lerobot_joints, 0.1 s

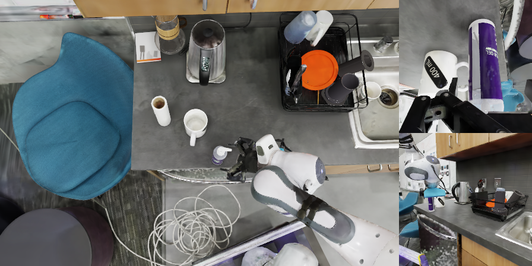R joints 40 -41 -65 -168 23 162 -94, 409 -20 113, 46 53 -71, -75 66 0, 88. Camera 298 128 1107, 22 -10 -97, -38 -92 0
{"j1.pos": 39.5, "j2.pos": -41.2, "j3.pos": -64.9, "j4.pos": -167.9, "j5.pos": 22.5, "j6.pos": 162.1, "j7.pos": -94.1, "grip.pos": 100}

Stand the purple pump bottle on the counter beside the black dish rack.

{"j1.pos": 49.3, "j2.pos": -39.8, "j3.pos": -70.6, "j4.pos": -165.9, "j5.pos": 26.0, "j6.pos": 166.7, "j7.pos": -96.3, "grip.pos": 100}
